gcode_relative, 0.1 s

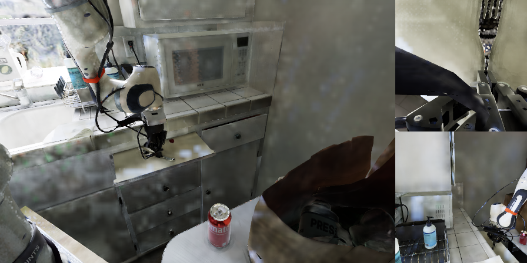R 483 46 111, 0 0 -100, 100 10 0, 5. Camera 1 -410 576, 76 42 -50, 47 -88 -3

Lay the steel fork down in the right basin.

G91 G1 X-1.8 Y0.9 Z10.3 A0.0 B0.1 C0.5 S0.3
